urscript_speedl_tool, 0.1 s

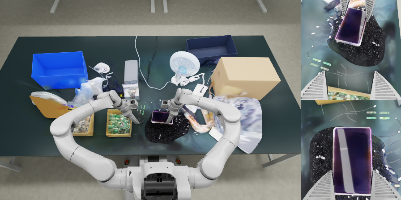R 142 1278 631, -20 98 1, 13 2 99, 89. L -94 1224 615, 42 90 8, 16 1 -99, 105. Camera 1401, 0 85 53, 100 -1 0

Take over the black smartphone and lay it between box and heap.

speedl(in_tool([0.188, 0.005, 0.052, 0.17, -0.03, -0.88]), a=5) # right
rq_move(94) # right
speedl(in_tool([0.100, 0.033, 0.141, -0.02, 0.30, -0.16]), a=5) # left
rq_move(5) # left
